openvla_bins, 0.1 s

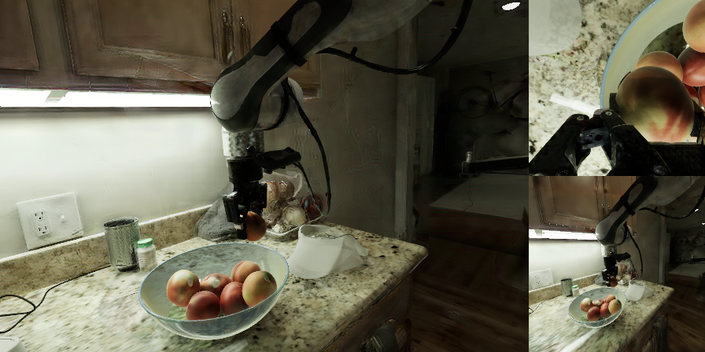R -32 121 622, 7 98 17, -48 18 -86, 58. Camera 380, -7 -98 -17

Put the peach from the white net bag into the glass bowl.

119 129 120 128 116 127 167
